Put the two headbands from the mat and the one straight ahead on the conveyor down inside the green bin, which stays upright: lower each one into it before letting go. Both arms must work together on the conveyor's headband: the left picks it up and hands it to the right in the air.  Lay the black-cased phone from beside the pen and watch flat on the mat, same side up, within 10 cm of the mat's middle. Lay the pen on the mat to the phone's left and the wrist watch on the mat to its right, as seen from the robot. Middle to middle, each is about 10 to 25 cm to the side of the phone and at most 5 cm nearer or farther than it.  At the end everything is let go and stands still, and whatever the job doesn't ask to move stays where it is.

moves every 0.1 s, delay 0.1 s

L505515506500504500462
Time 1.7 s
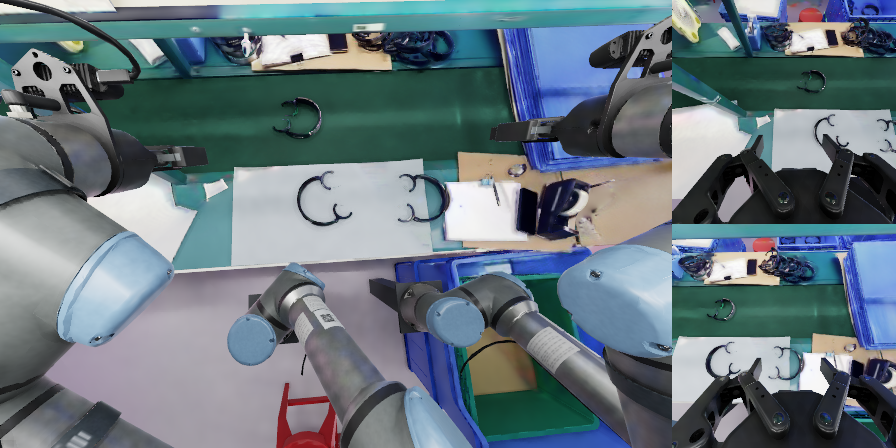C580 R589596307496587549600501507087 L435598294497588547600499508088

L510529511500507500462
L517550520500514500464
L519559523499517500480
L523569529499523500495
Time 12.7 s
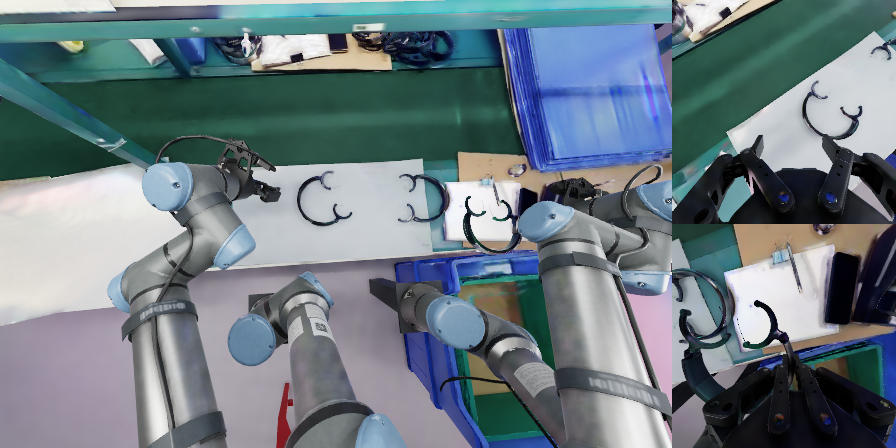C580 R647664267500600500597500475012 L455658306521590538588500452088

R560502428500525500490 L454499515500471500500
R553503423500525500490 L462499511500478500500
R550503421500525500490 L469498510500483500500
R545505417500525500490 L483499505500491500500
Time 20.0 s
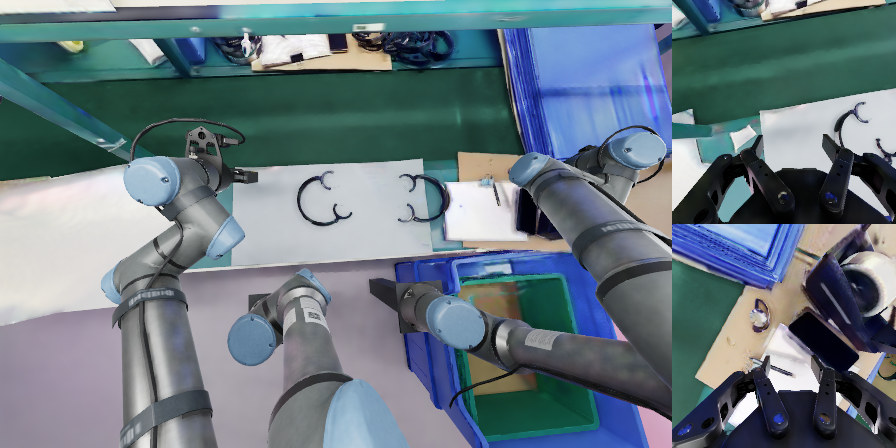C580 R672679312517598509549500413064 L437657312504590543599501489088

R514502550500497499500
R512502537
R510502530
R506502516
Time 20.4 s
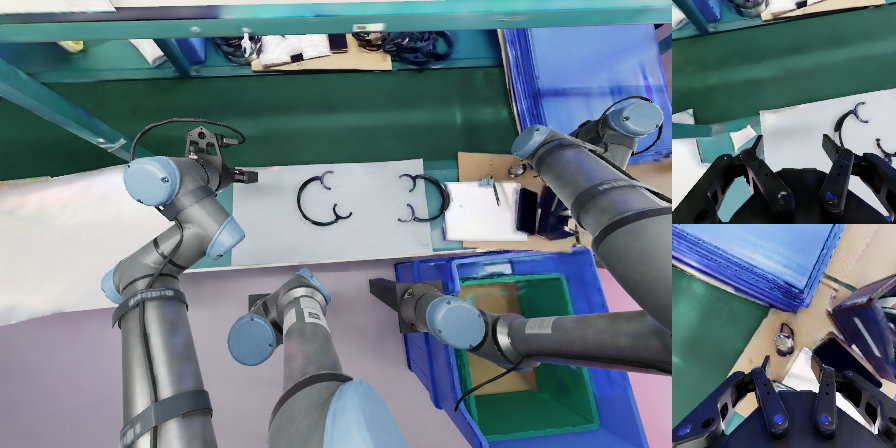C580 R677680329517598510552500414064 L437657312504590543599501489088

R502501507
hold
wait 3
R502514501
R504529501500499501500
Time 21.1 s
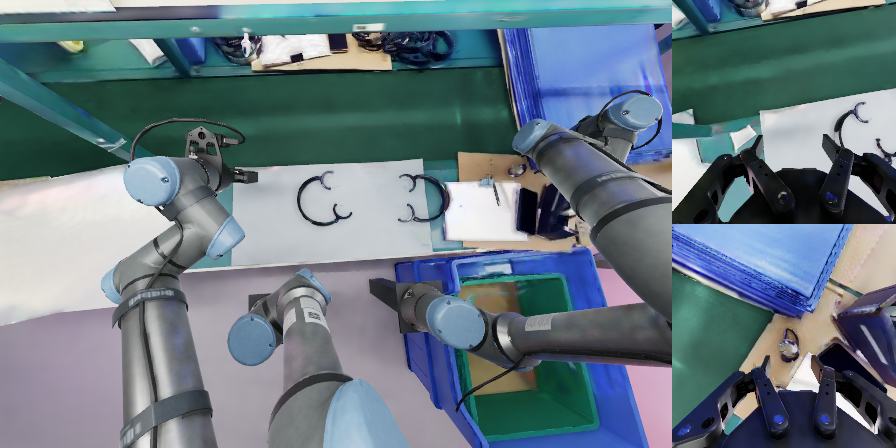C580 R678680332517598510552500414064 L437657312504590543599501489088

R505538501
R505536500
R505527501
R504522501
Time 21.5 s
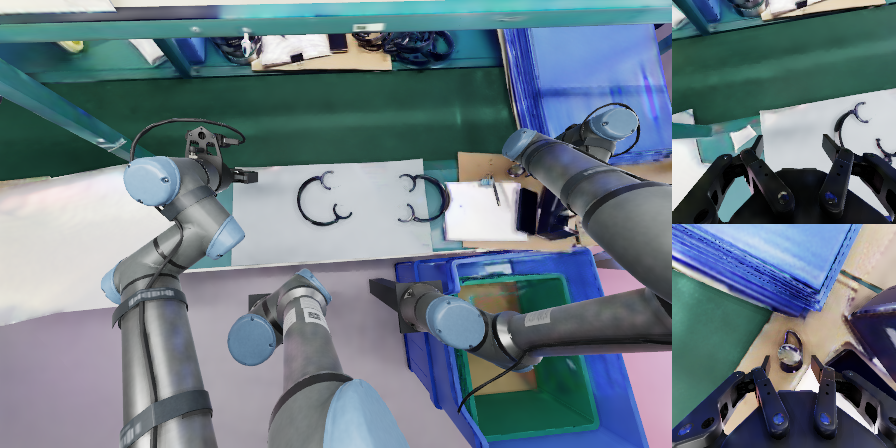C580 R680692333517598510553500415064 L437657312504590543599501489088

R503513501
R502509501
R501504500500500500460
R501502500500500500460
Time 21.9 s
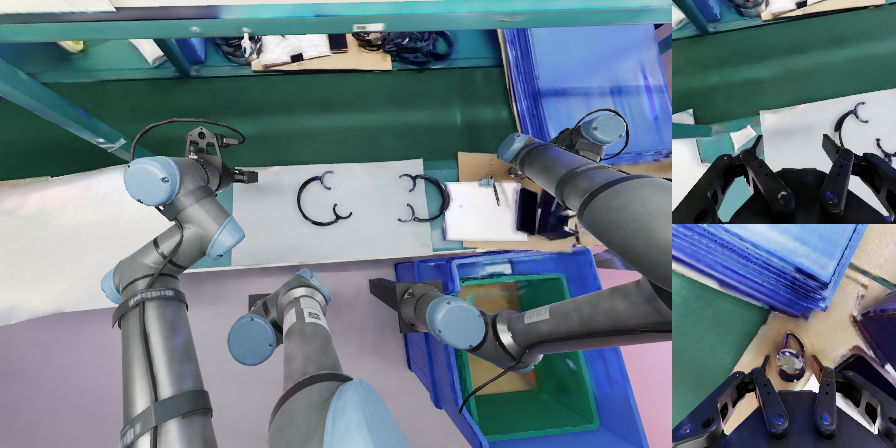C580 R680696333517598510553500415063 L437657312504590543599501489088

R501500499500500500460
R501500499500500500460
R501500499500500500461
R501500499500500500462
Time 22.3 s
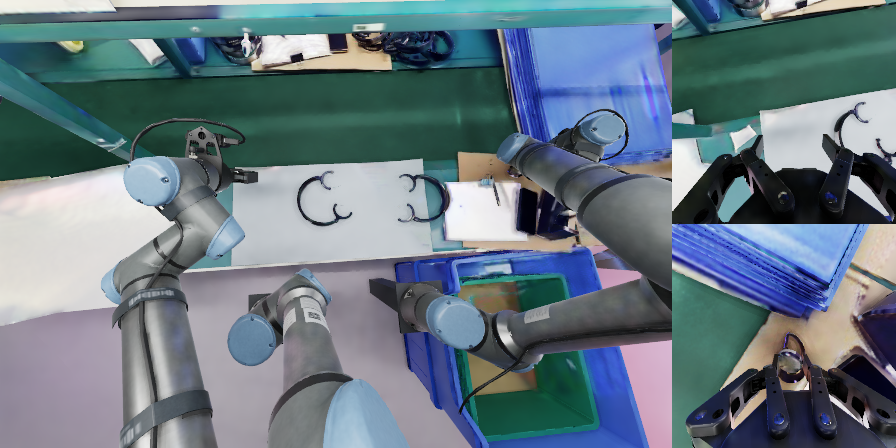C580 R681697334517598510553500415038 L437657312504590543599501489088

R500500499500500500462
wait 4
R499487500
R499474500
R485458498
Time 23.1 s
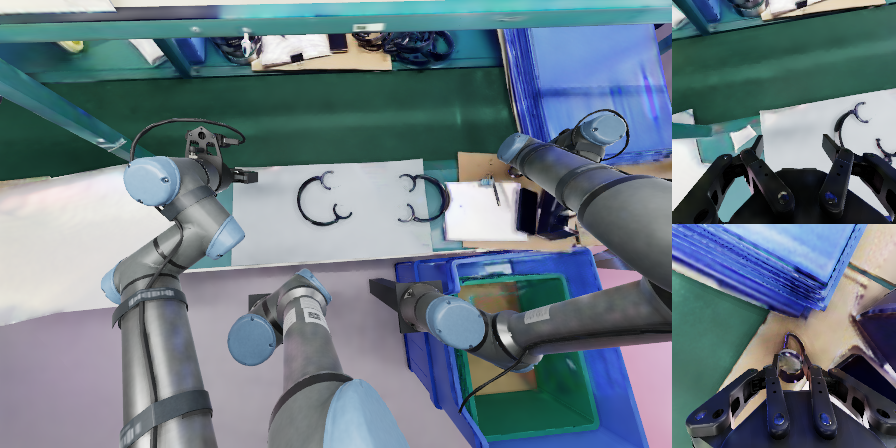C580 R680693333516598510553500415038 L437657312504590543599501489088

R473452495
R447465489
R433481485
R421496483
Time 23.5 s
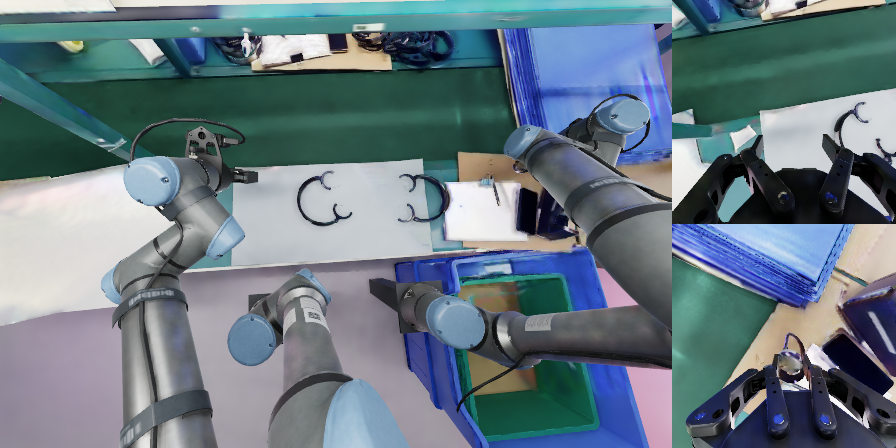C580 R665681329516598510553500415038 L437657312504590543599501489088

R422496483
R422498483
R422498483500499500490
R422499483
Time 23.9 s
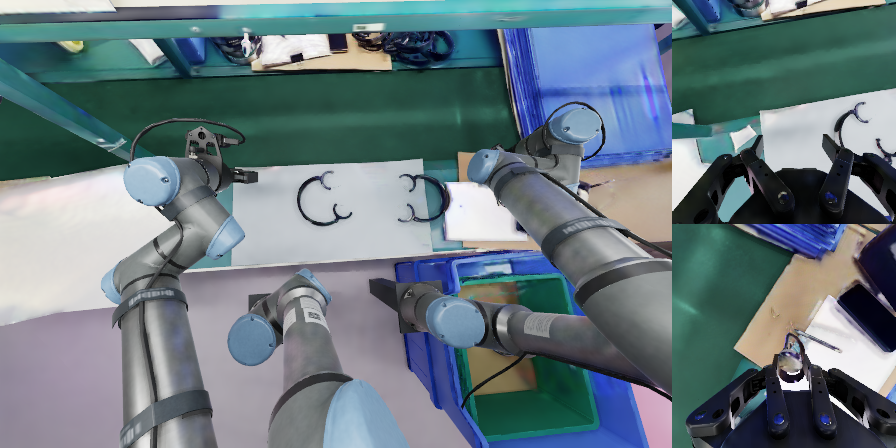C580 R640680323517598510553500415038 L437657312504590543599501489088

R422499482
R421499482501499500490
R421499482
R422499482500498500490
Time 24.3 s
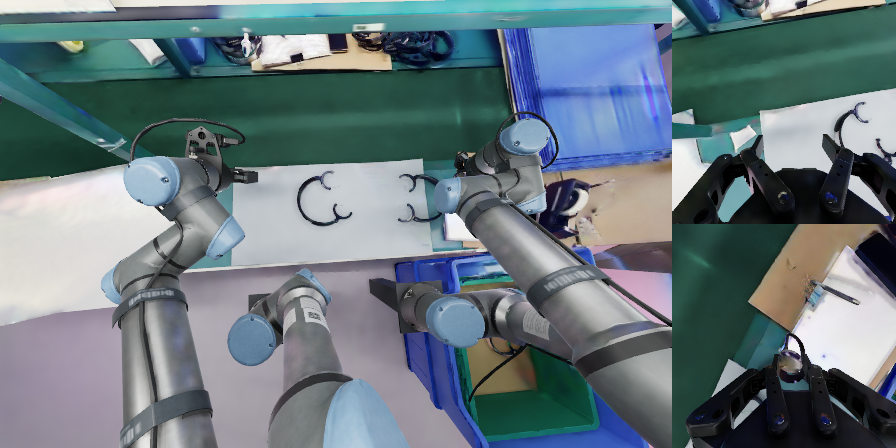C580 R609680316516598511554500416038 L437657312504590543599501489088

R422499482
R421499482
R421500482
R423500482
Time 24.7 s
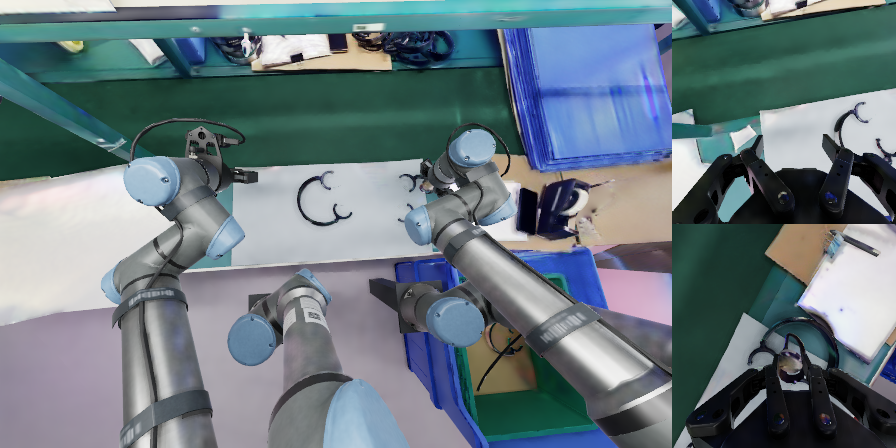C580 R584680310516598510555500416038 L437657312504590543599501489088

R424500482501499500490
R434509485
R442518487
R463530492
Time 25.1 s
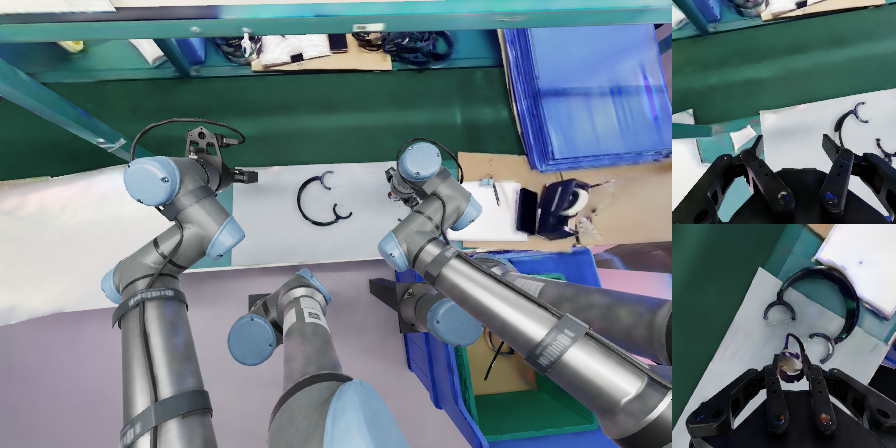C580 R558682304516598511555500417038 L437657312504590543599501489088

R475534494
R490531498
R494525498
R499515499
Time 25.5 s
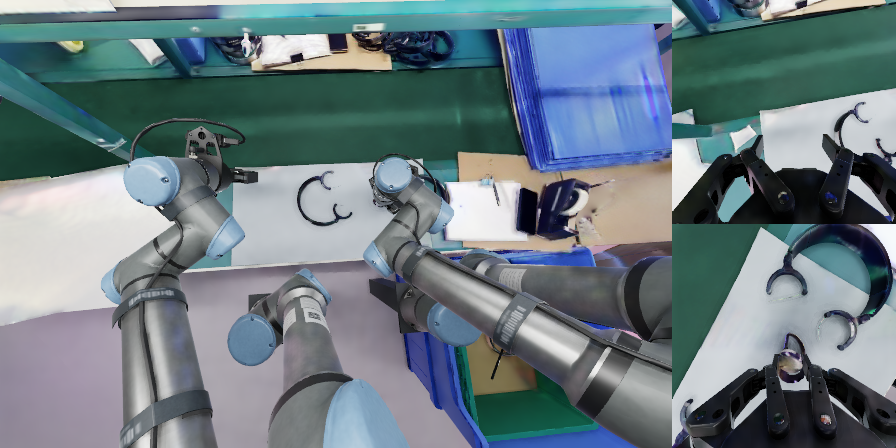C580 R550693302516598511555500417038 L437657312504590543599501489088

R499510499
R499503500500499500518
R499502500500499500518
R499500500500499500518
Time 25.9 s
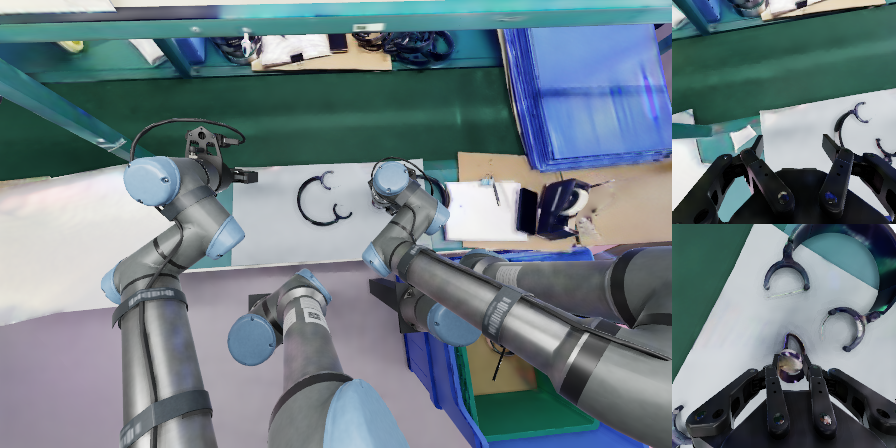C580 R550696302516598511556500417041 L437657312504590543599501489088

R499500500500500500513
hold
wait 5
R496485499
R493471497
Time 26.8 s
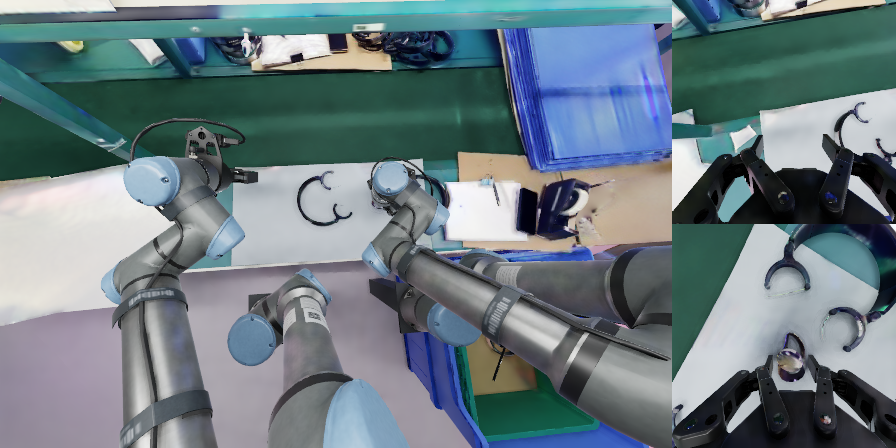C580 R550696302517598511556500417056 L437657312504590543599501489088

R475459497499495501500
R460459498498490502500
R439472502497480504500
R430486504497475504500
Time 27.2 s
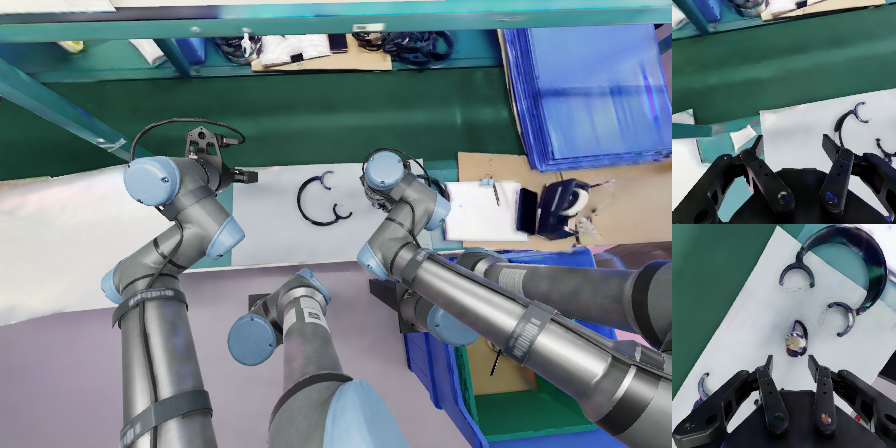C580 R540683301514598511562499422056 L437657312504590543599501489088

R424498506495470504500
R424498506494470504500
R425499506493469504490
R425499506494469504490
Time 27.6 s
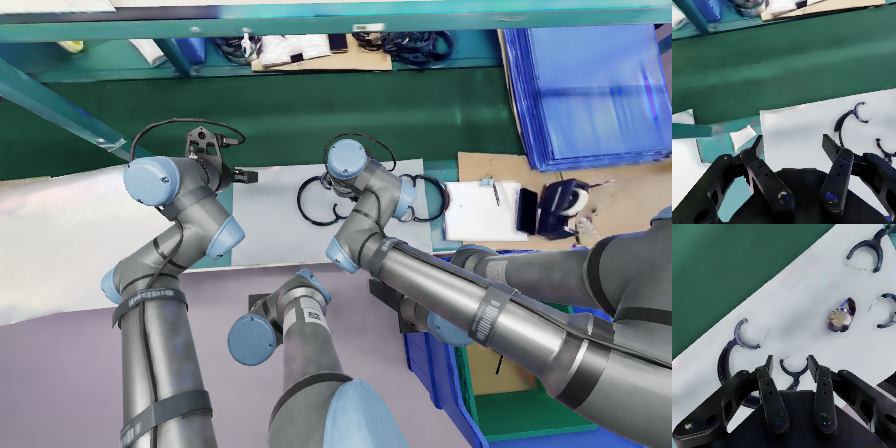C580 R513681303506600508586499449056 L437657312504590543599501489088

R431499505495473502490
R437499505495476501500
R447500503496482500500
R453500504496485501500
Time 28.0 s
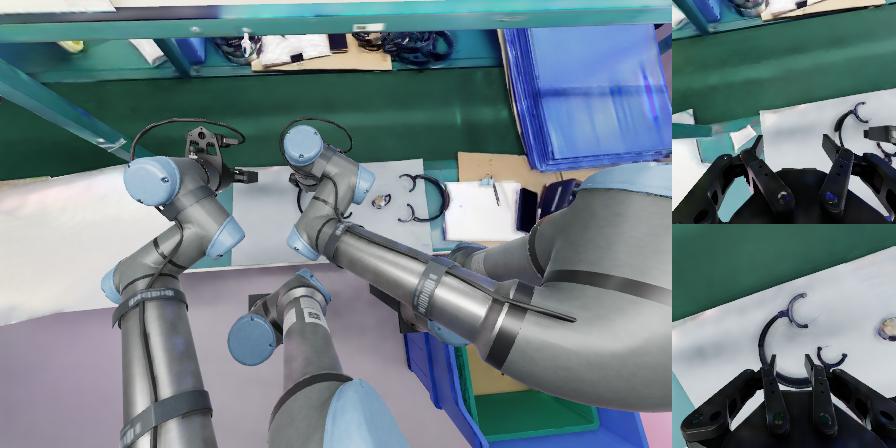C580 R489680305501600502598499480046 L437657312504590543599501489088

R465500502498492501500
R471500503499495500500
R485500501
R494500501
